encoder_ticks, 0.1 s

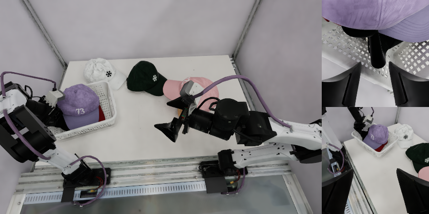R joints 84 43 58 -20 24 2, 94 -38 368, 49 87 -9, 87 -49 0, 87. L joints 39 91 69 -58 17 80, 254 490 109, 33 -13 -93, -65 -75 -12, 52. Camera -190 -9 841, 55 -3 -84, -7 -100 0
3007,2535,2702,1815,2321,2074,87,2486,3083,2837,1387,2244,2957,52

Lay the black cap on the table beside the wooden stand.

3007,2535,2702,1815,2321,2074,87,2476,3098,2814,1424,2271,2934,53
